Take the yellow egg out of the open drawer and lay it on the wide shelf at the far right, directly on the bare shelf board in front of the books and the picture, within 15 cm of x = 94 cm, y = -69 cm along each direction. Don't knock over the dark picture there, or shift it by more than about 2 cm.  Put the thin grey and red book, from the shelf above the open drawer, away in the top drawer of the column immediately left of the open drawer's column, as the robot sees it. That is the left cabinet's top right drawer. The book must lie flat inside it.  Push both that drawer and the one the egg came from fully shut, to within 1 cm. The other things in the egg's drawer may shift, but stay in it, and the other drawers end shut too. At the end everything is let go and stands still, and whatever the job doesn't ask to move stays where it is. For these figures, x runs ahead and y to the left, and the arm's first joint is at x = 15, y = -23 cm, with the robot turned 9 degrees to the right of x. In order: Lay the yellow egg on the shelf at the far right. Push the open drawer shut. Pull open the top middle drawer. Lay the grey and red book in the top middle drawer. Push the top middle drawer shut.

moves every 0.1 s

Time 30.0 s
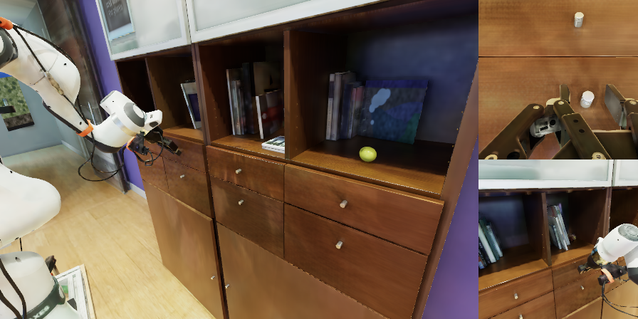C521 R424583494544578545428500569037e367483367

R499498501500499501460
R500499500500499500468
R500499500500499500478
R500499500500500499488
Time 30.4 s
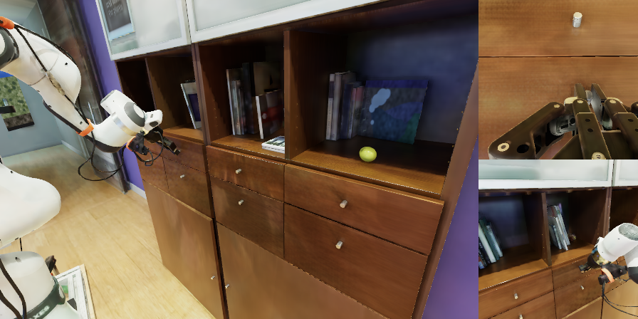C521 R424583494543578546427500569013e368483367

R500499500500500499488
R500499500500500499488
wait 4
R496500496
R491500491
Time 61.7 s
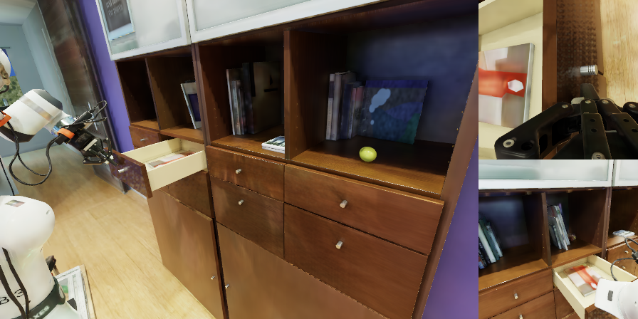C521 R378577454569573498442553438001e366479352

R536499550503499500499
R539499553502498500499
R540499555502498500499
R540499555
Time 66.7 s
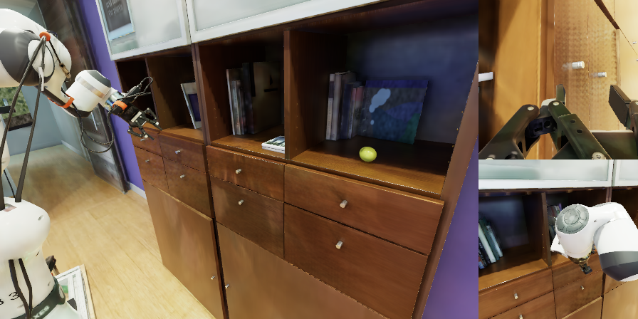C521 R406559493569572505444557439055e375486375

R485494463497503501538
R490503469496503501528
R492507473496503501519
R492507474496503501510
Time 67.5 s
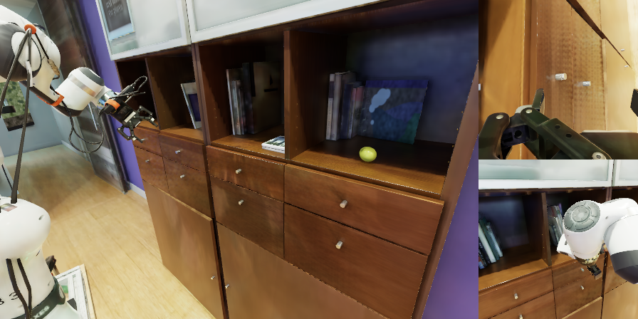C521 R404559485568573501443554439088e373483369

R498499496
hold
R501501502
R501502503
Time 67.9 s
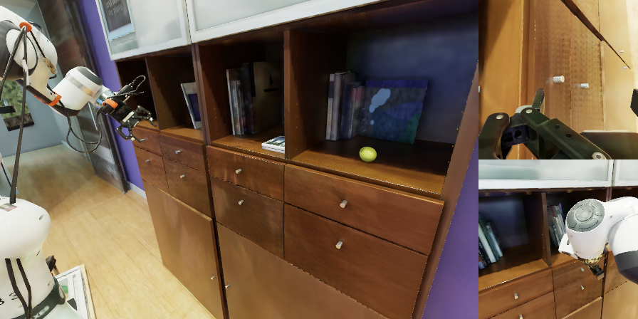C521 R403559484568573500443554439088e373483368

R501501503
R501501503
R501501503
R501501503
R501501503
R501501503
R501501503
R501501503
R501500503
R501500503
R501499503
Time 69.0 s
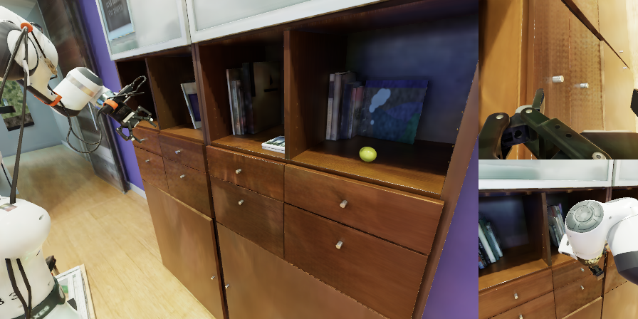C521 R403559484568573500443554439088e373483368

R500499503
R500499502
hold
hold
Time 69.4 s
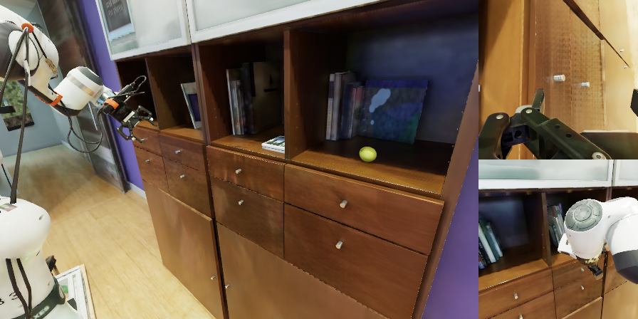C521 R403559485568573500442554439088e373483369

hold
hold
hold
hold
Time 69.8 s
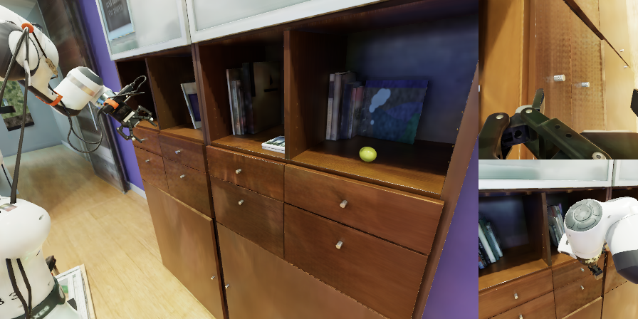C521 R403559485568573500442554439088e373483369

done
